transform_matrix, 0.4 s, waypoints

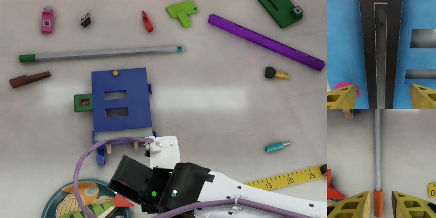R 184 -32 76, 34 5 -94, 11 -99 -1, 21. L 353 464 34, 2 4 -100, 84 -54 0, 54. Camera 3 2 859, 40 -5 -91, -3 -100 4
right matrix: 0.934 0.109 0.341 0.184 0.100 -0.994 0.047 -0.032 0.344 -0.010 -0.939 0.076; gripper: 0.021
left matrix: 0.535 0.844 0.022 0.353 0.844 -0.536 0.039 0.464 0.045 -0.002 -0.999 0.034; gripper: 0.054

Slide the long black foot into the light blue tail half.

right matrix: 0.934 0.110 0.340 0.183 0.100 -0.994 0.047 -0.032 0.343 -0.010 -0.939 0.077; gripper: 0.022
left matrix: 0.535 0.844 0.027 0.353 0.843 -0.536 0.041 0.465 0.049 0.001 -0.999 0.022; gripper: 0.055
